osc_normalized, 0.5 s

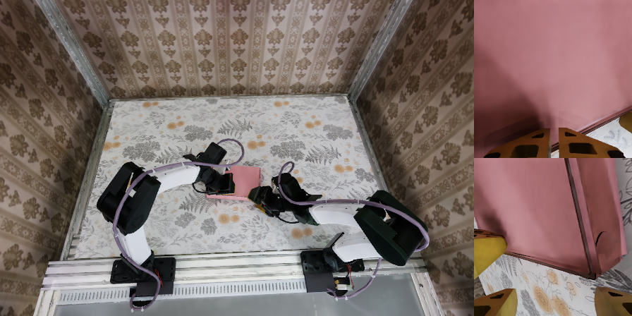R 210 -64 43, 33 68 -66, -30 -58 -75, 46. L 253 19 41, -2 -52 -85, -14 -84 52, 0. Camera -146 25 935, 52 -3 -86, -5 -100 1

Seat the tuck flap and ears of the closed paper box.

[-0.006, -0.002, -0.003, 0.000, 0.007, 0.009, 0.01, -0.028, -0.002, 0.010, -0.048, -0.039, -0.001, 1.00]
